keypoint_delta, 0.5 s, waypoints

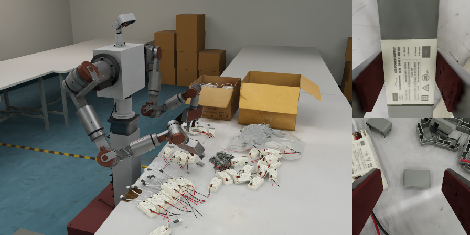R 113 818 1642, 43 77 48, 74 0 -67, 55. L 95 854 2119, -12 98 13, 74 0 68, 39. Camera 885, 0 34 94, 100 0 0

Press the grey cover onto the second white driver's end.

R496520483504499498496500503 L500505501471499473529500526
